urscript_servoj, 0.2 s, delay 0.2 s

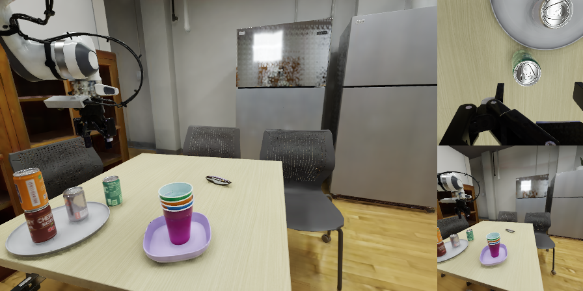R joints 12 23 11 -110 -7 133 27, 583 239 233, 2 0 -100, 3 100 0, 78. Camera 1 -323 420, 94 23 -26, 23 -97 -3
servoj([0.2097, 0.4093, 0.1945, -1.9170, -0.1288, 2.3265, 0.4748])
rq_move(27)

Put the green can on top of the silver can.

servoj([0.2083, 0.6495, 0.1768, -1.7944, -0.1698, 2.4238, 0.4489])
rq_move(26)
